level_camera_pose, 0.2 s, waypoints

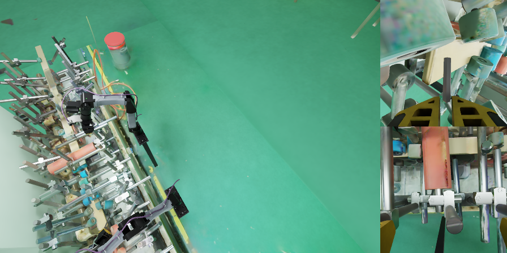R -685 1073 587, -39 88 -26, -53 2 85, 93. L -526 1315 -11, -44 59 68, -51 -79 35, 6. Camera 2270, 0 88 48, 100 0 0
R329768397461588474447502585093 L369829247456559568449421535006

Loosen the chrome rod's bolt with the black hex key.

L370828245455559567454421540000
